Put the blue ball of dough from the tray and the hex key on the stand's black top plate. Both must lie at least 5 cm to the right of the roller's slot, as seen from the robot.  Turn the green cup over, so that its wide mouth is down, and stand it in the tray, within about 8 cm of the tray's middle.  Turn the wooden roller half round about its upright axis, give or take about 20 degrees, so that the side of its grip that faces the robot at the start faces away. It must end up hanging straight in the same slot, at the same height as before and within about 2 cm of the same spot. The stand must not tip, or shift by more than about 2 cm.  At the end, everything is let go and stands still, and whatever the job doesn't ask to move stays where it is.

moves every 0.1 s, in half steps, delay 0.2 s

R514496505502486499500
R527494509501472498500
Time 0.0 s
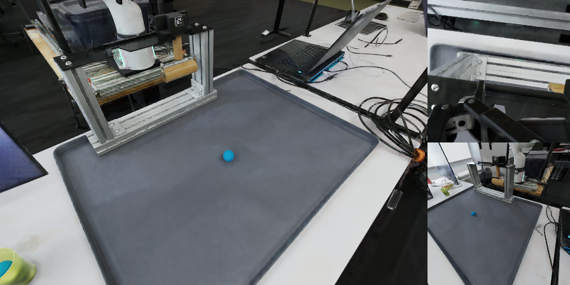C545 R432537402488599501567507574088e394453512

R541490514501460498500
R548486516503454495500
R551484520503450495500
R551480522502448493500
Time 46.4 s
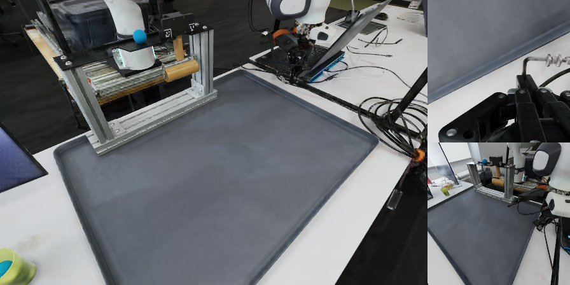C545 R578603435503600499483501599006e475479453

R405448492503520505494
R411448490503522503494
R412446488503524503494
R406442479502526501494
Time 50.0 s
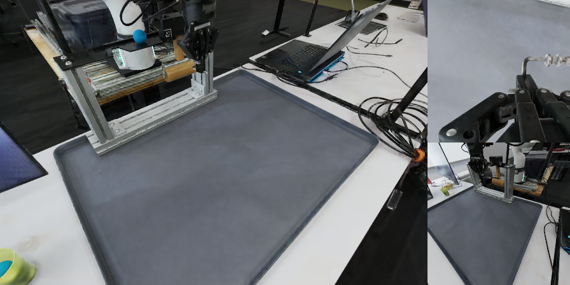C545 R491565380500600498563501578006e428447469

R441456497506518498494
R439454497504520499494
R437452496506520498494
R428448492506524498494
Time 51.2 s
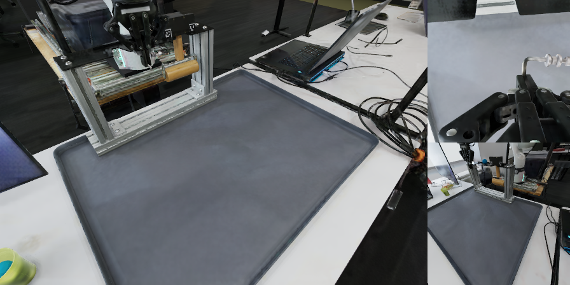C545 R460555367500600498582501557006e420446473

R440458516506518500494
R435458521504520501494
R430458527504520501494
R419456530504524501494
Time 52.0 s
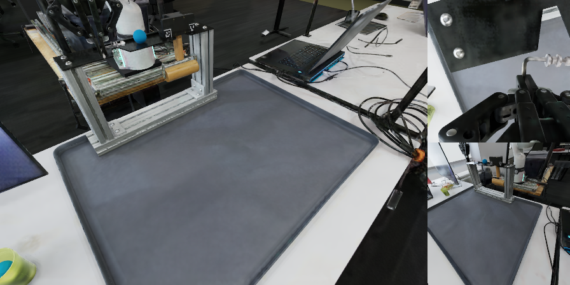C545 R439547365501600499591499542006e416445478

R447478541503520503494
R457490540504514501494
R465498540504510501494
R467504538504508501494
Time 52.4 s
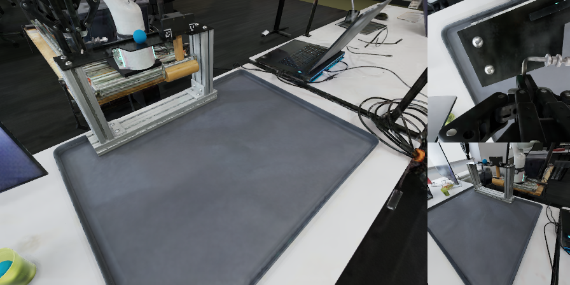C545 R430546365501600498594500533006e414445481

R476500535502506501494
R487504530
R496504526
R500508523
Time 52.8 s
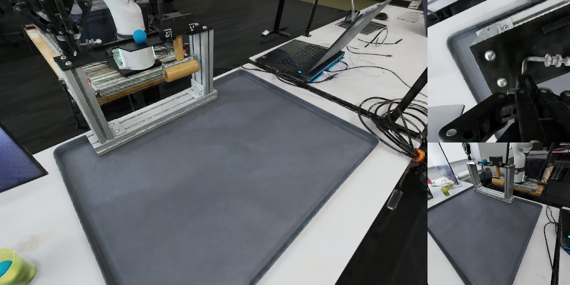C545 R425549367501600500595499531006e414445481

R499508521
R499510519
R500510516
R500510515
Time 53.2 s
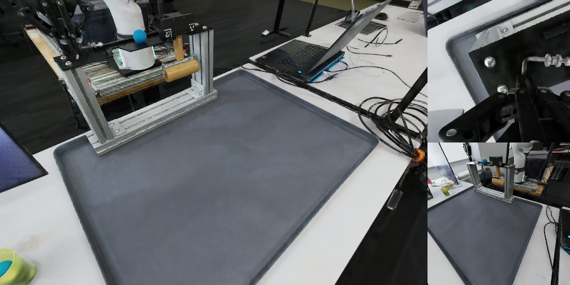C545 R425551368501600501595499531006e414445481

R499504513
R499500513
R499498511
R499496511
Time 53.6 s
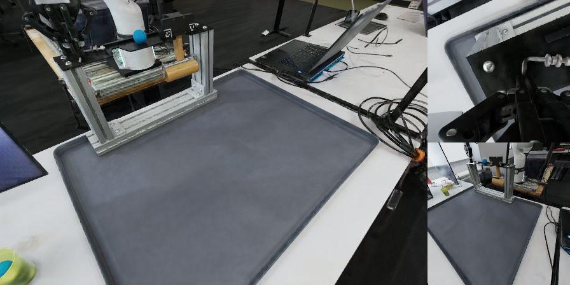C545 R426553369501600500595499531006e414445482

R499496511
R499496511
R499496511
R501494510
R500494508
R502494508
R502494506
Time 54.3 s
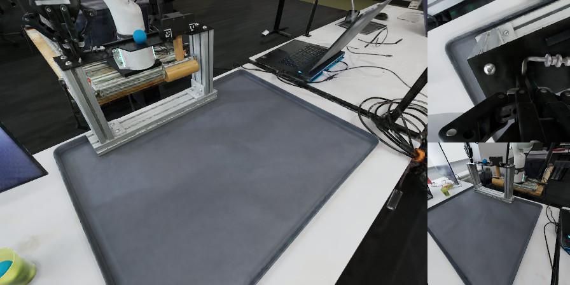C545 R425553370500600500595499530006e414445482

R503496503
hold
hold
hold
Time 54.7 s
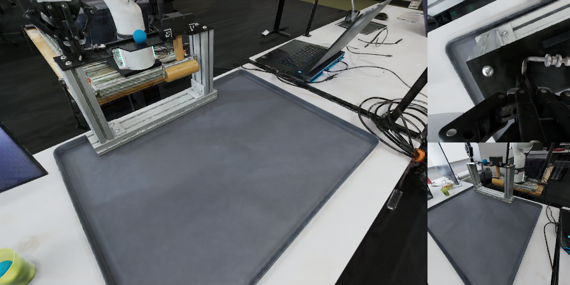C545 R425552370500600499595500530006e414445484

hold
R499502498502500499514
R499502498502500499514
R499502498502500499514
hold
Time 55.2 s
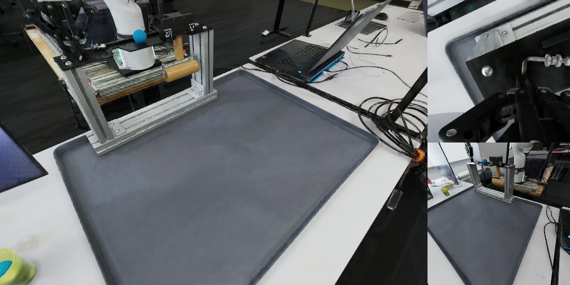C545 R425552371500600499595500530016e413445484

hold
hold
hold
hold
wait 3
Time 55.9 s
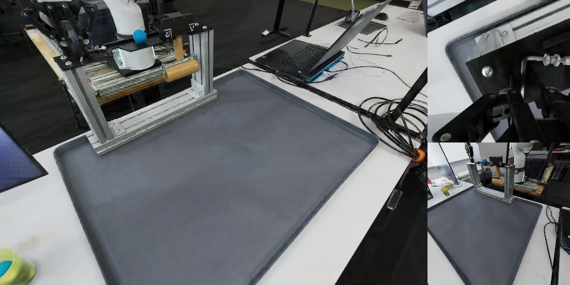C545 R425552371500600500595500530020e414445484

R502468491500502500500
R504438484498506501500
R510446460493518504509
R515464440487528506509
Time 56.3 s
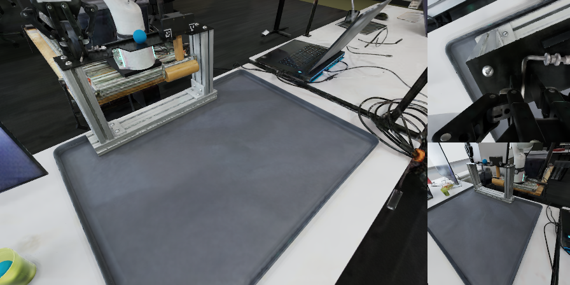C545 R425550369500600500596500529020e414445483

R522494426486534508517
R523520413484536510510
R519530414484532510508
R517536409484532510510
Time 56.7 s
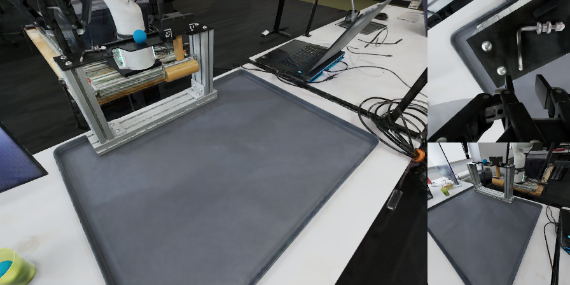C545 R428545361498600494599503514040e415445480

R518536404482534511510
R518532404482532509508
R522532401482532509511
R523534399482534509511
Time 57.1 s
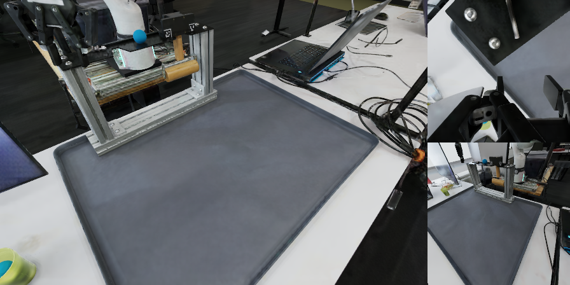C545 R430550351492599488600508499050e418446471

R522532403482532509508
R523534399481532507510
R522536397479534508510
R523532405481530507510
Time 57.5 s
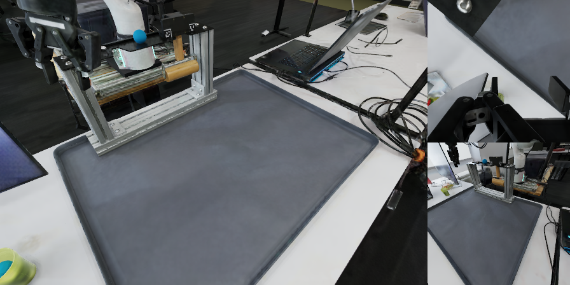C545 R432556337484597482597512479061e422449459

R523534405479532508515
R522536401477536508510
R517530415481530507508
R514534412481530507506
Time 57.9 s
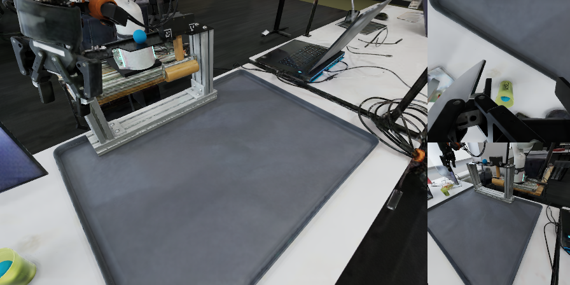C545 R434561325477595478591513461082e425454448

R509538407479532508507
R506532414482528509505
R502538413482528509500
R497542410482528509500
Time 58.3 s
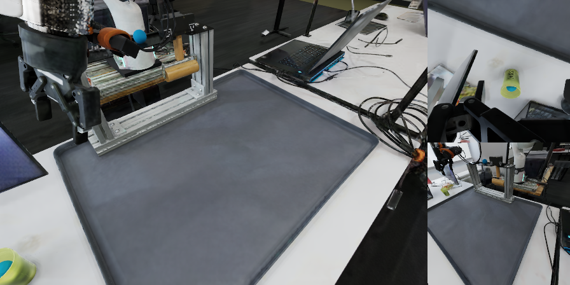C545 R434567315470592475583512446088e429460438

R491544409482530509500
R484550409482532511500
R477552413482534511500
R477548419483532513500
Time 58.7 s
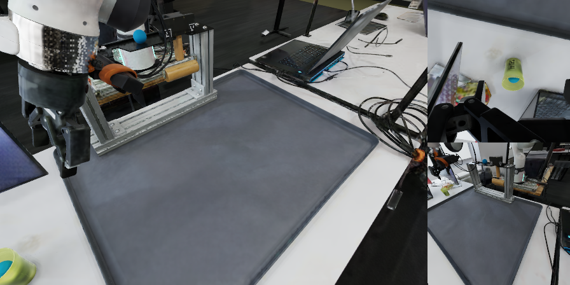C545 R432574303464589473573509433088e434469429

R475548422483532513500
R473548420481534513500
R478540431483530513500
R476542434484528510500
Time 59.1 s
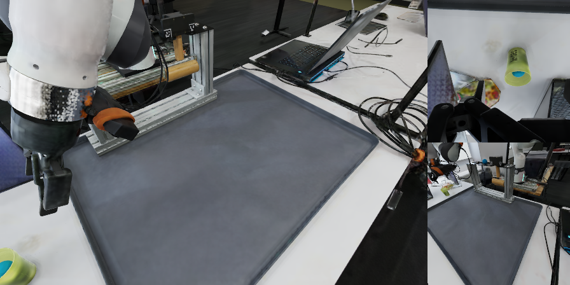C545 R426582294456586473560506420088e437480420

R480540439486524510500
R481538445487522507500
R488530456489516507500
R493526465493512504500
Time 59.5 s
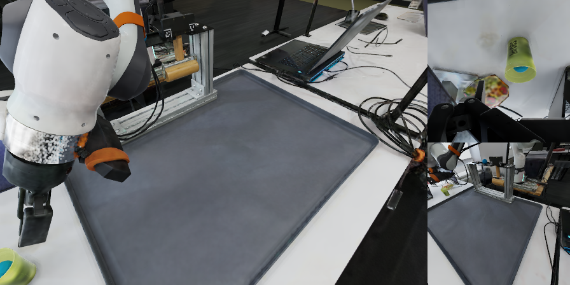C545 R421589286448581474549503413088e439492414

R493522473494508502500
R494520479496508499500
R493516483496506499500
R496514485496506499500
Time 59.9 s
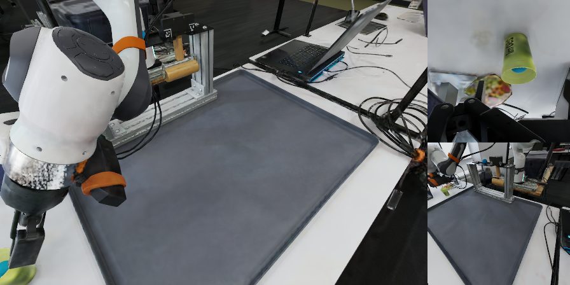C545 R419593283445579474544502410088e440499411

R498514486498506499500
R501514487
R499514488498504501500
R502510491
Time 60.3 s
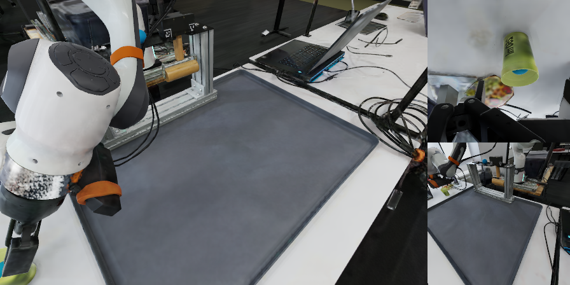C545 R417596281444579475542501409088e439502409

R504506493
R507500494
R509498496
R509496496
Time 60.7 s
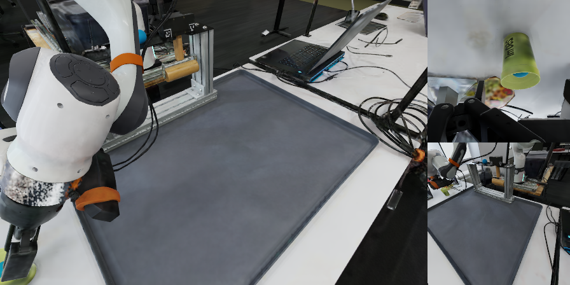C545 R416597281444579475542501409088e439504409

R508496498
R508498498
R506500498
R504502501
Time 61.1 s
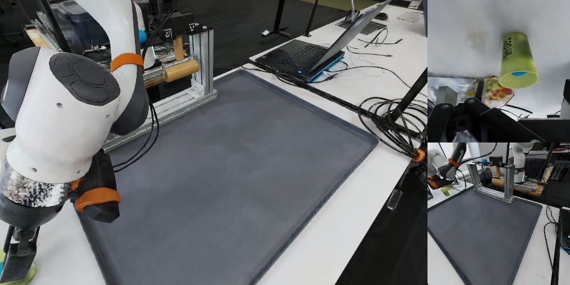C545 R416597280444579475541500409088e439505409

hold
hold
hold
hold
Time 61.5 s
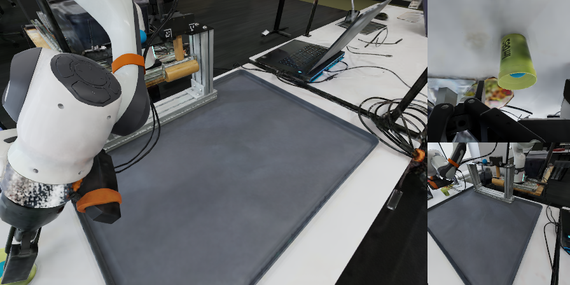C545 R417597280444579475541500409088e439506408

hold
R484520494
R472542487
R474540486
R470546479
R471544477
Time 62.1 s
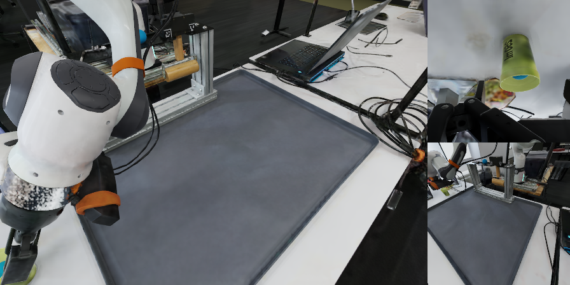C545 R414600280443578476540501408088e438508408

R472542472
R477534475
R481528476497496497500
R485524475497496497500
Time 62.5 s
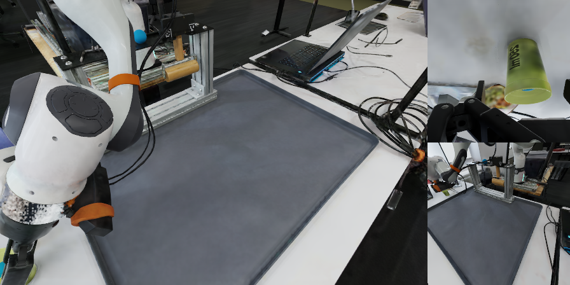C545 R410606279442578477539502408088e436513406

R488522476497494497500
R488520478497494497500
R491516480499494496500
R491516480499494496500
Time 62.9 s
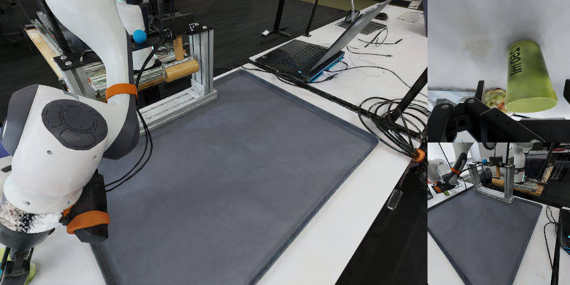C545 R408610278442578477538501408088e435517405

R491516480499494496500
R491514482499494496500
R492512484499494498500
R494510485499492498500
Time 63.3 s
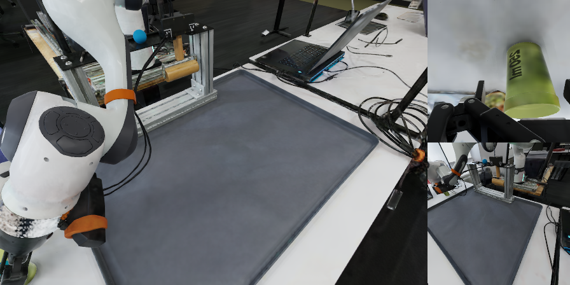C545 R407611277442578477538501407088e434520405

R496506486499494498500
R497504488499494498500
R497502488499494498500
R495502489499494498500
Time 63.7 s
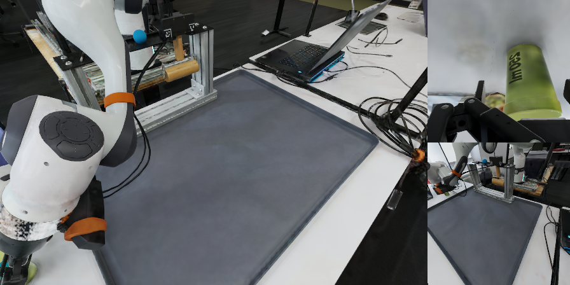C545 R406612277442578477538501408088e433521405

R495502489499494498460
R497502488499494496460
R499504490499496496460
R501504496499496498460
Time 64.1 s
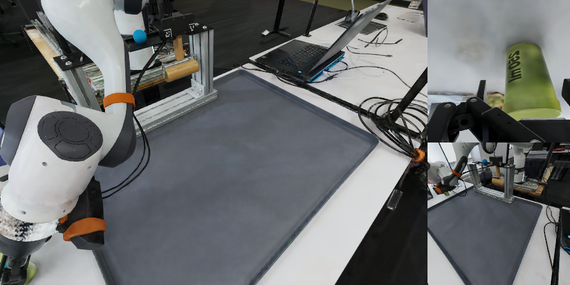C545 R406612276442578476539501408074e433522404

R504504499499498498460
R506504500499500498460
R505504503501500498460
R505504503501500498460
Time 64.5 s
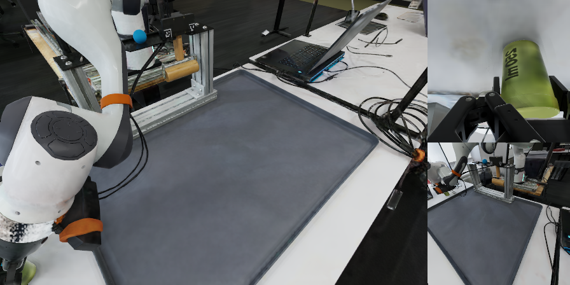C545 R405612275443578475541500409057e432522404

R503502503
R503502503
R501502504
R501502504
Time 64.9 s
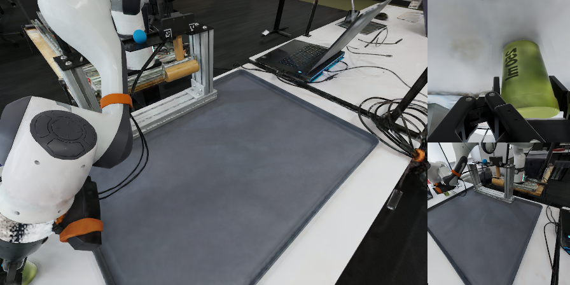C545 R406612275444579474541500409057e433521404

R501502504
R501502504
R501502504
R501502504
R501502504
R501502504
R501502504
R501502504
R517476508
R531452515503500497490
R555420529505500495490
R569390542507500494490
R576396563513502486490
R575416582520502480490
R553442583520502482490
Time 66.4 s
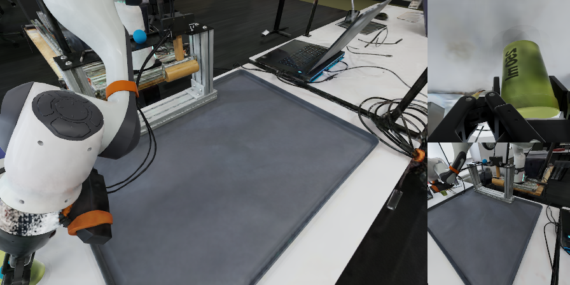C545 R417603275449582473543497410057e435514406

R544466590522502480490
R545482594524500479490
R548490597523500477490
R553490598522500475490
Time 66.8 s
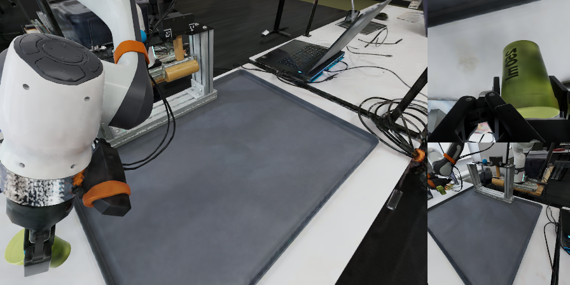C545 R428599282461589479544498410057e437503409

R555488599522500475490
R555488599522500475490
R555488599522500475490
R553488600522498474490
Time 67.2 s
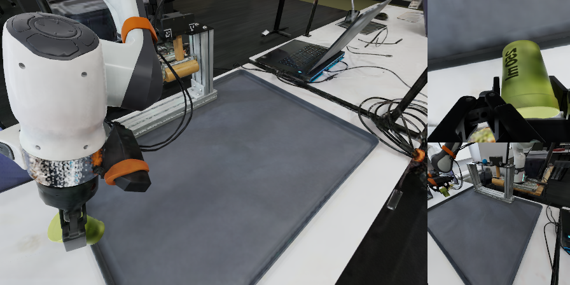C545 R438600291473595486546500411057e436496411

R553490600522498475490
R527486578518500483490
R527486578519500485490
R534490580518500483490
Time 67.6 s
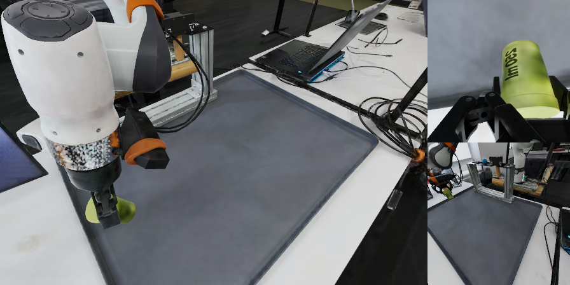C545 R451602302489599495548500412057e435490413

R544492590521500478490
R526490576517500485490
R527488578519500485490
R532488581520498482490
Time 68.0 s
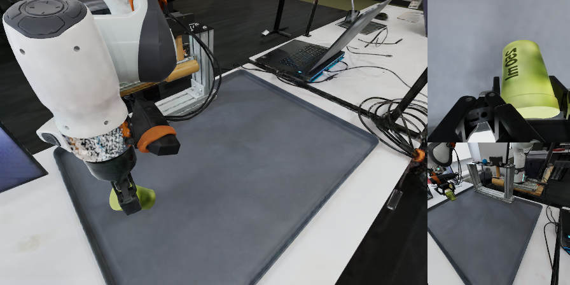C545 R460603309501600501549500413057e433488414

R542490590522498480490
R547492593523498477490
R550494596523498477490
R548494597523498477490
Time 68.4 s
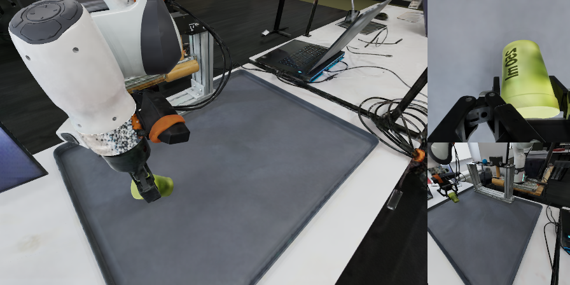C545 R470604317514599509551500414057e432486415

R548494595523498477490
R546494595523498477490
R546494595523496477490
R546494595523496477490
